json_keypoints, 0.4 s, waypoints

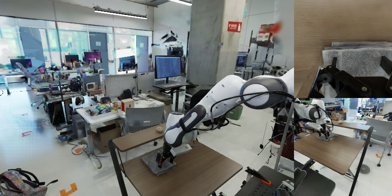R 699 149 14, 7 13 -99, -1 99 13, 88. Camera 96 694 676, 79 -54 -28, -56 -83 0
{"arm": {"points": [690.4, 134.2, 132.3, 699.3, 95.5, 6.7, 698.4, 203.1, 20.4]}}

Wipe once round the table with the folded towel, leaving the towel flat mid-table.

{"arm": {"points": [691.4, 197.3, 112.5, 700.8, 156.2, -12.3, 701.0, 264.0, -0.6]}}
